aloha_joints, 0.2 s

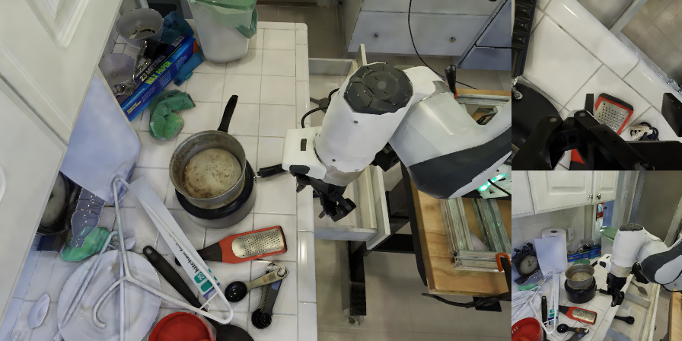R joints -3 0 25 -147 -4 151 -13, 429 175 136, 7 -1 -100, -67 74 -5, 65. Camera 526 433 755, 3 -46 -89, -100 -7 0
[-0.044, -0.006, 0.435, -2.567, -0.072, 2.636, -0.231, 0.74]

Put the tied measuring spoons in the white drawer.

[0.025, 0.237, 0.463, -2.305, -0.168, 2.600, -0.183, 0.74]
